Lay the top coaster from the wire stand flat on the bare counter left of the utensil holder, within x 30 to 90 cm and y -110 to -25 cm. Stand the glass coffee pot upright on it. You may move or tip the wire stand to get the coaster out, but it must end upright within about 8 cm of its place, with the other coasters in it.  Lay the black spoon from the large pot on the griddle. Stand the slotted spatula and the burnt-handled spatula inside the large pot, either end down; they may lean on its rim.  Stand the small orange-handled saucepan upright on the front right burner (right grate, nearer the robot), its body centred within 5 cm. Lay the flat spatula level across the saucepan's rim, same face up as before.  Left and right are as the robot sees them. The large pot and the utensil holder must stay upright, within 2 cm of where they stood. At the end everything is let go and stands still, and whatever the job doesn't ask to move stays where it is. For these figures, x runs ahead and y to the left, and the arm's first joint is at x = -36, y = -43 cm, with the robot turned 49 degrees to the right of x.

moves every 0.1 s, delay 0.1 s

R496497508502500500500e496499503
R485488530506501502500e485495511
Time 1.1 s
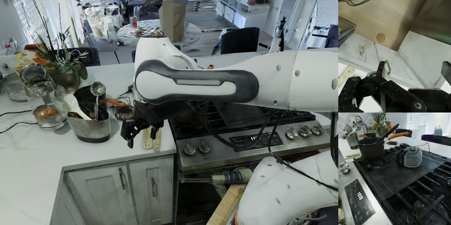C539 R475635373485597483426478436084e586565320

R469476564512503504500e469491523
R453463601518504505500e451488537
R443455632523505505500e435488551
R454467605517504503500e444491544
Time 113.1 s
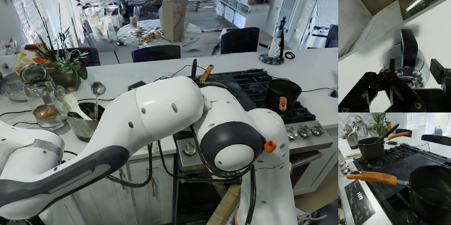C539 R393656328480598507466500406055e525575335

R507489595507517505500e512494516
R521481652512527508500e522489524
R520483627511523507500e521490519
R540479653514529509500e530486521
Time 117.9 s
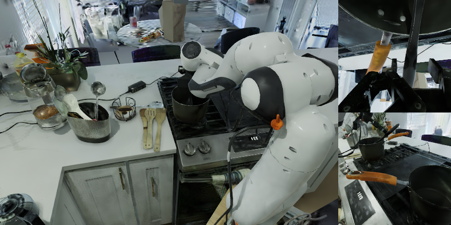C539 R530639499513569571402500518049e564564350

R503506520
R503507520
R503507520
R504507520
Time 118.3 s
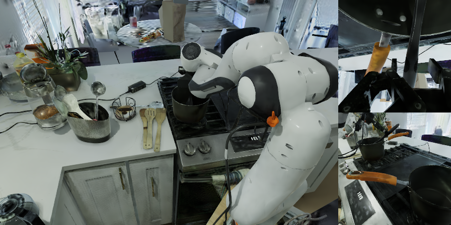C539 R530640501513569571402500518049e563564352

R503505519
R503503517
R502501515
R502500513501500500460
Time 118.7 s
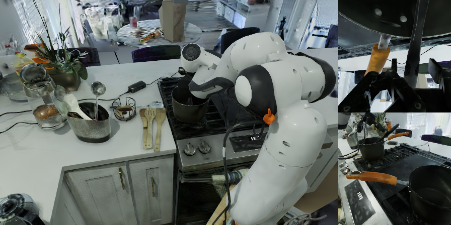C539 R531642503513569571402500518049e562565355

R502499512501500500460
R502500511500500500460
R501500508500499500463
R500501504500499500473
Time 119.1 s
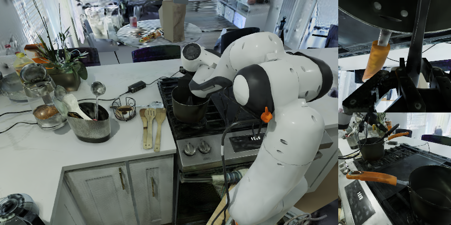C539 R531642506513568572402500518025e562565356

R499501501499499500477
R499501499499499500477
R499501499499499500477
hold
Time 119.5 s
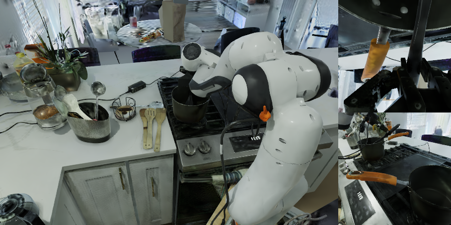C539 R531642507513568572402500518023e562565357

hold
hold
hold
hold
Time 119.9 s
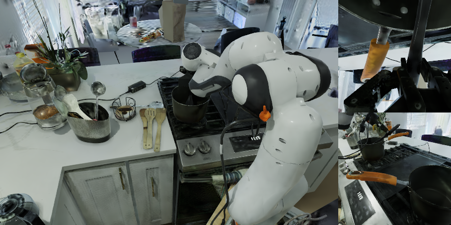C539 R531642507513568572401500517023e562566357

hold
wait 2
R500491499
R500481499
R501470502498500500490
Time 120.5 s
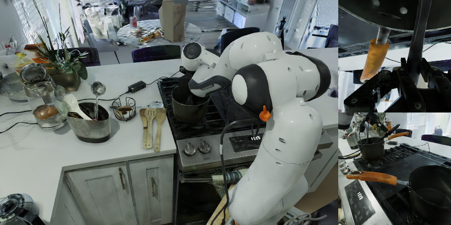C539 R531642507512569572401500517023e562566357

R503460504496501500490
R508448509488501501490
R511440514482501502490
R519447516480501502490
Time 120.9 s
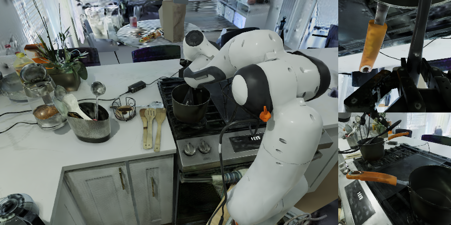C539 R531633509510574567401498517023e561566357

R525459519480500502490
R533481520482500501490
R538498520484500501490
R541506519485500500490
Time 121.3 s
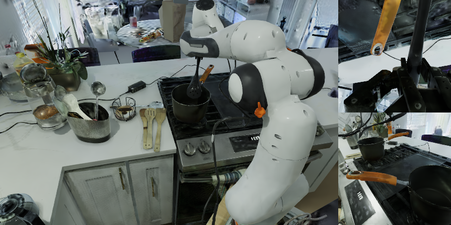C539 R538621512507584554402498517023e561567361

R542508516486500500490
R543506513487500500490
R542504512488501501490
R542503511489500501490
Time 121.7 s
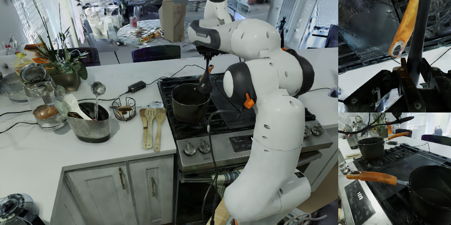C539 R550625517506590542401499517023e561571370

R542503511489500500490
R542504511490499500490
R542505512491498500490
R541505513493497500490
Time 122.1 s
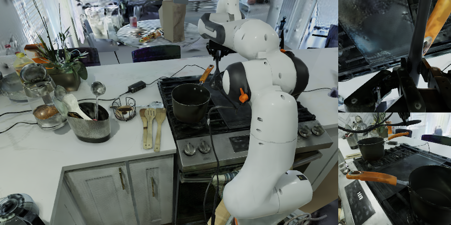C539 R565628521504594533401499516023e563576380

R541506513494496499490
R540507512495496499490
R538508512496495499490
R534514511496495499490
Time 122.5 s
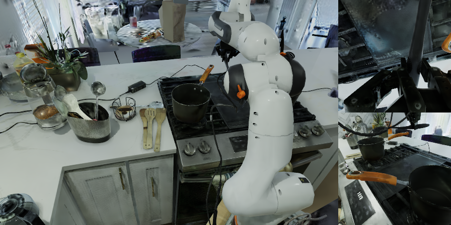C539 R578632526502596529401499511023e567582387

R530519510496496499490
R522527508496497499490
R514532506496498499490
R506535504496499499490
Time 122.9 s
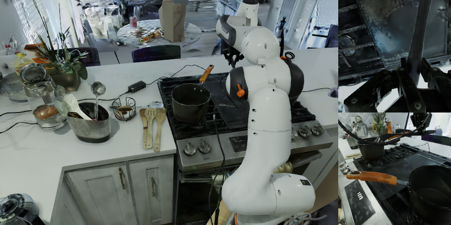C539 R587638529501596527400499507023e570586392

R501536505
R498537505
R497538503499500500490
R497539500
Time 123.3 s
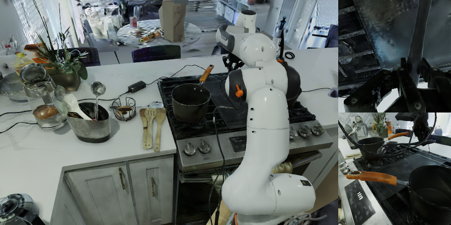C539 R589653531501597524400500506022e571591397

R497539499498500500490
R498539498
R497536498
R497525498
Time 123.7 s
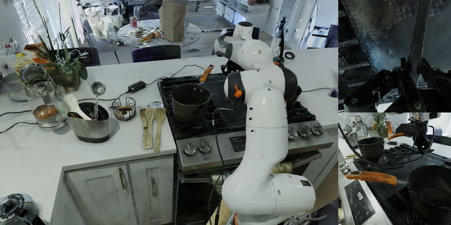C539 R589667532501598522400499506022e571594399

R497520498499500499490
R497515498
R497513498
R498508498
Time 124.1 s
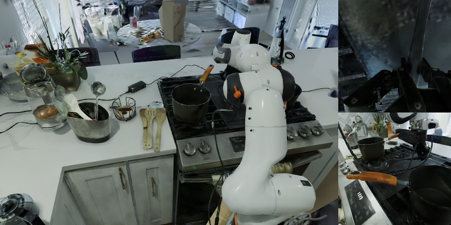C539 R589674532501598521400499506022e571596400

R498507498
R498505497
R498504497
R497505497
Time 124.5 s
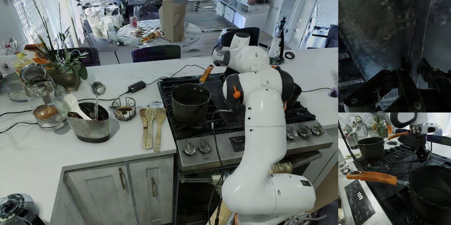C539 R589679533501598521400500506022e571597401

R497505497
R497505497
R497503497
R497500497
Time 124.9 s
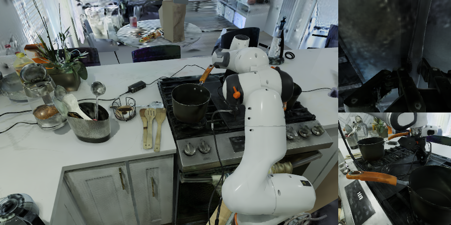C539 R589681533501598521400500506022e571597401

R497499497
R497499497
R497499497
R497499496
R498499496
R498499496
R498499496
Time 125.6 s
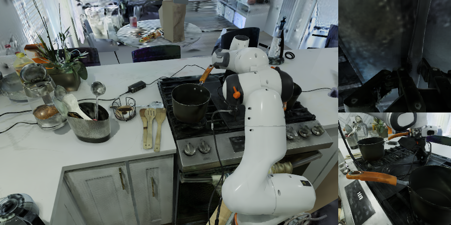C539 R589682533501598522400500506022e571597401

R498499496
R499499496
R500499497
R501499498
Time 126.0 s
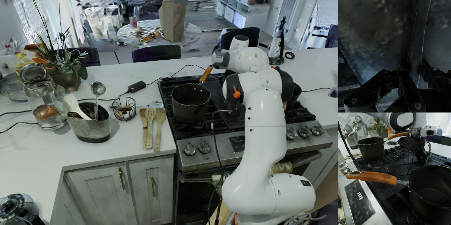C539 R588682532501598521400499505022e571597401

R502499499
R502499499
R502499500
R502499500
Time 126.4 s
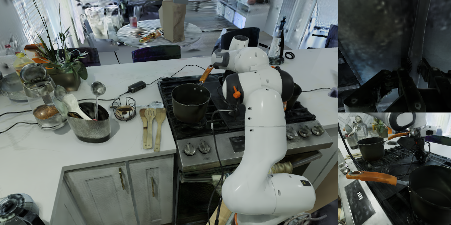C539 R588682532501598521400500505023e571596401

hold
hold
hold
hold
hold
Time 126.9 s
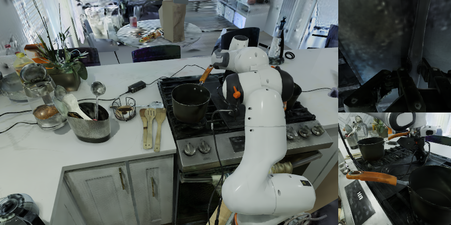C539 R588682532501598521400500505023e571596401

R501499500499501500519
R500499500499500500519
R500499500499500500519
R499499501499500500512
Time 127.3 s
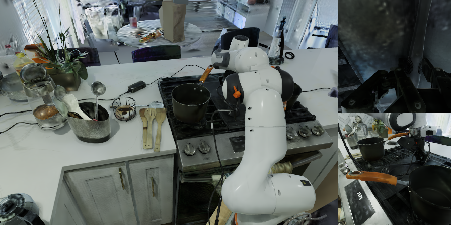C539 R588682532502598521400500506034e571596401

hold
hold
hold
hold
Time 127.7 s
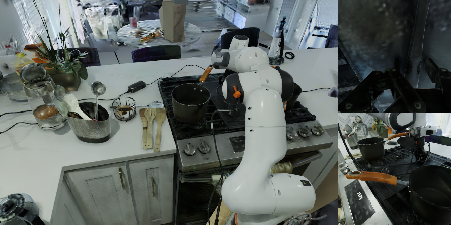C539 R588681531501598520400500506042e571596401

R501502502
R501502502
R501503502
R501503502
R500490502
R500477502
